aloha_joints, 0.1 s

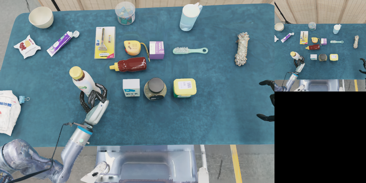R joints 16 -72 -16 -99 -74 101 -2, 310 -379 173, 37 54 -76, 89 2 45, 92, tips -33 75 127, -43 155 129, -41 81 83, -51 85 62, -65 76 51. L joints -38 -119 30 -56 64 102 121, 376 213 101, 85 52 2, 52 -85 1, 52, tips -16 90 122, -6 134 146, 11 77 95, 23 85 78, 40 86 69. Camera 150 0 715, 33 4 -94, 1 -100 -4
[-0.665, -2.078, 0.521, -0.973, 1.109, 1.789, 2.115, 0.54, -0.016, 0.090, 0.122, -0.006, 0.134, 0.146, 0.011, 0.077, 0.095, 0.023, 0.085, 0.078, 0.040, 0.086, 0.069, 0.277, -1.265, -0.286, -1.721, -1.293, 1.769, -0.042, 0.91, -0.033, 0.075, 0.127, -0.043, 0.155, 0.129, -0.041, 0.081, 0.083, -0.051, 0.085, 0.062, -0.065, 0.076, 0.051]

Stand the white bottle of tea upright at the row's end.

[-0.625, -2.083, 0.479, -0.935, 1.168, 1.755, 2.113, 0.78, -0.016, 0.082, 0.130, -0.008, 0.140, 0.146, 0.011, 0.077, 0.095, 0.023, 0.085, 0.078, 0.040, 0.086, 0.069, 0.277, -1.265, -0.286, -1.721, -1.293, 1.769, -0.042, 0.96, -0.033, 0.076, 0.127, -0.043, 0.155, 0.129, -0.041, 0.081, 0.083, -0.051, 0.085, 0.062, -0.065, 0.076, 0.051]
